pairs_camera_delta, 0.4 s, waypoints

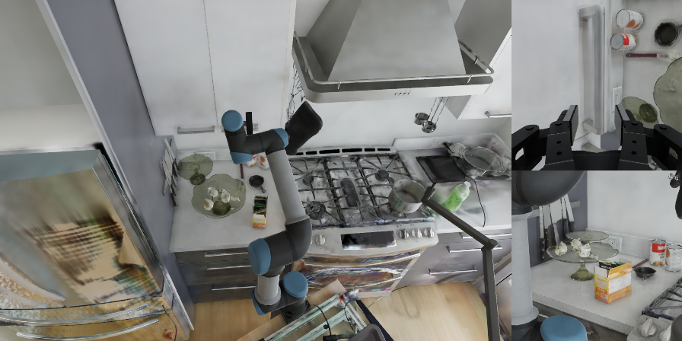R -98 -189 1404, -5 -4 100, 5 100 4, 36. Camera 1503, 0 -68 -74

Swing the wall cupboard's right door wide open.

position x=-21 y=+2 z=+60 grip=-1
